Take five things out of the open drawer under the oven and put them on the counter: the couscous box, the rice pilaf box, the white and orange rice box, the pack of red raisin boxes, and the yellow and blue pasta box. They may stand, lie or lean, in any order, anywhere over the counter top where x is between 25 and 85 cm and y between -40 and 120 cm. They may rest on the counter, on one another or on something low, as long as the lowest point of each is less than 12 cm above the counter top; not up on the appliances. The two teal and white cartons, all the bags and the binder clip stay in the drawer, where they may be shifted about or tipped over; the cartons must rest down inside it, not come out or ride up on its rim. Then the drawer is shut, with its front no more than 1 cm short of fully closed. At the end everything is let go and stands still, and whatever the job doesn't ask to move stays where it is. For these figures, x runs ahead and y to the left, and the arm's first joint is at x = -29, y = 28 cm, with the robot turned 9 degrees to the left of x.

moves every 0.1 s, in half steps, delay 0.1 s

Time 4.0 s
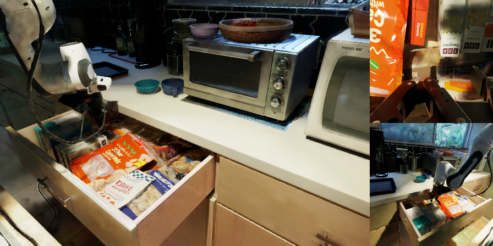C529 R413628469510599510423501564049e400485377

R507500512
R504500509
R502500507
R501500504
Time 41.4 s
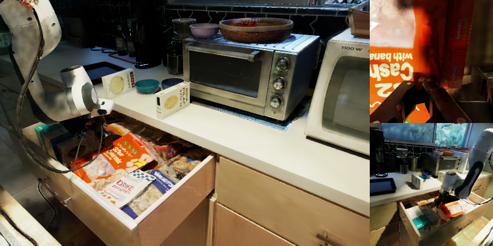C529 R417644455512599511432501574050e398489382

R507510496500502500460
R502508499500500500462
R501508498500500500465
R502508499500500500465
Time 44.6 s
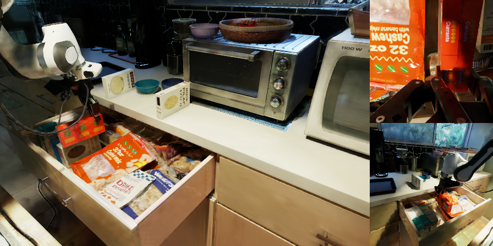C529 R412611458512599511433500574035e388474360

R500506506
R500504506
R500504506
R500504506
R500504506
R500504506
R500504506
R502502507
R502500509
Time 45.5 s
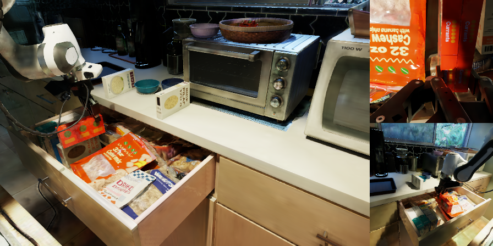C529 R411611458512599510433501574035e388474360

R502500507
R501500504
hold
hold
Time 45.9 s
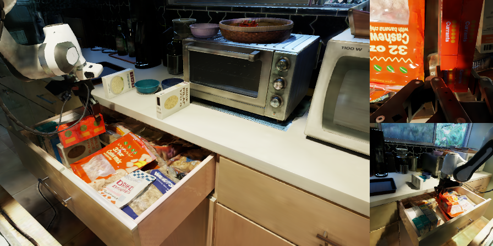C529 R412611458512599510433500574035e389474361

hold
R520474504501498498490
R540448507
R562418510501494498490
R576396503498494499490
R583386501496494499490
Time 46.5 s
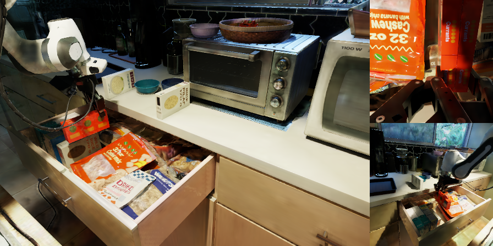C529 R417606461512599512432499573035e389474359

R584386499496494499490
R580406504496494499490
R579428508496494499490
R568450509496494501490
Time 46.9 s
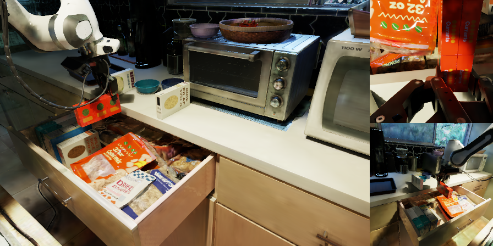C529 R431591464513598513430500571035e389472355

R570470516495494503490
R574486525495494503490
R571496529495494503490
R577504535495496503490
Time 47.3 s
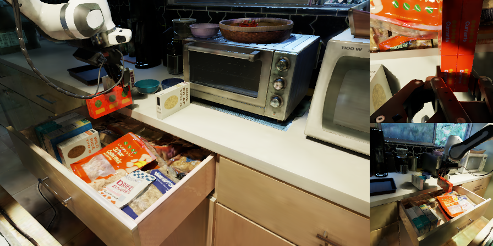C529 R442585466513598513428500569035e391473356

R581508538495496503490
R575508536497496503490
R578508539497494503490
R580506540495494503490
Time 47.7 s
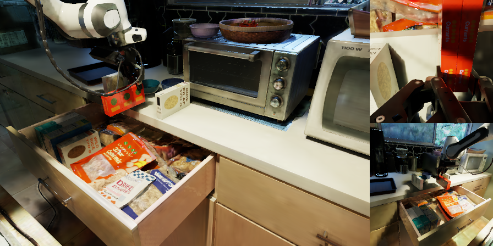C529 R453585472513598513427500568035e397476362

R574504538495494503490
R578506541495496503490
R580508546497496503490
R575508543497496503490
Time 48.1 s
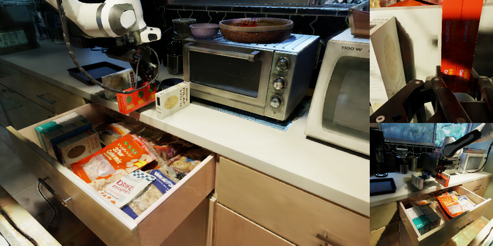C529 R465586477513598513425501566035e403481368

R567510549497496503490
R557512548497496503490
R546510549497496503490
R536510542497496503490
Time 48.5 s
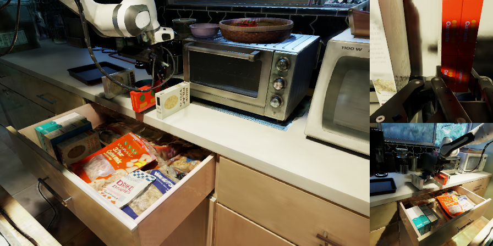C529 R475587483512598514424501565035e409487374

R528514533495496503490
R521516523495498503490
R516516517
R513516514
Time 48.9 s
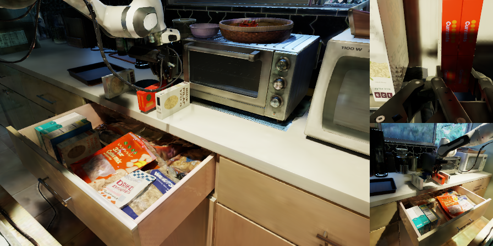C529 R479589488512598514423500564035e413493379

R509512511
R507514506
R502514501
R501516498
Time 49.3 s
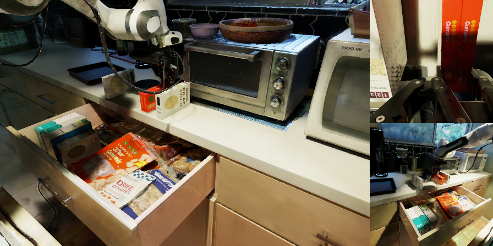C529 R480592490511598514423500564035e415495381

R501510498
R499508498
R499508498
R499508498
R499508498
R499508498
R499508498
R501508498
R503506497
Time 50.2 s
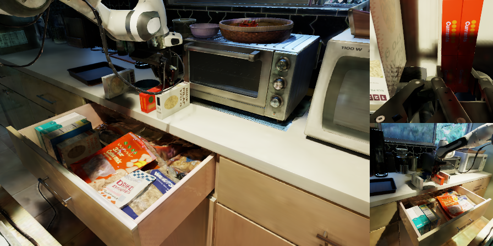C529 R480593490511599513423500564035e415496381

R503504497
R503504497
R503504497
R503504497
R503504497
R503504497
R503504497
R503504497
R503504497
R503504497500500500518
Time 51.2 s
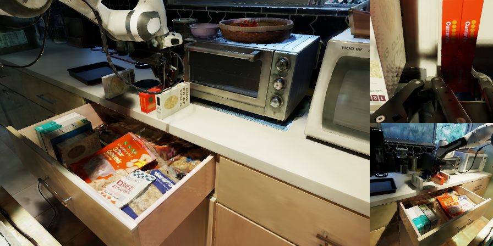C529 R480593490511599512423501564035e415496382

R503504497500500500518
R503504497500500500518
R500500500500500500512
R500500500
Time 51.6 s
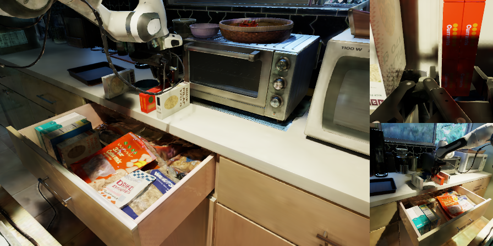C529 R480595489510599511423501564052e415497382

R501494502
R501490502
R501488502
R501488502
